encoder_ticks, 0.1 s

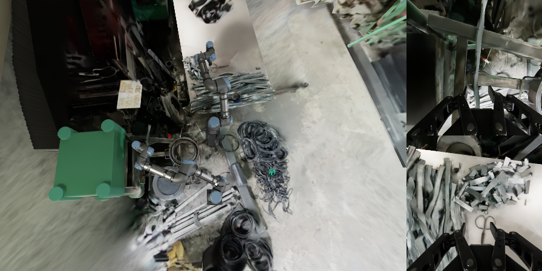R joints -167 -125 -61 -83 90 -93, 38 -1134 214, 0 -2 -100, 28 -96 1, 65. L joints -113 -144 -31 -95 90 55, 713 -70 192, 0 0 -100, -98 -20 0, 56. Camera 119 366 2182, 0 -29 -96, -100 1 0
150,623,1355,1102,3068,988,65,759,408,1697,966,3073,2670,56

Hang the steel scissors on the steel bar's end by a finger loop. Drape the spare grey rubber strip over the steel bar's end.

76,523,1452,1096,3071,937,55,762,396,1705,970,3072,2678,56
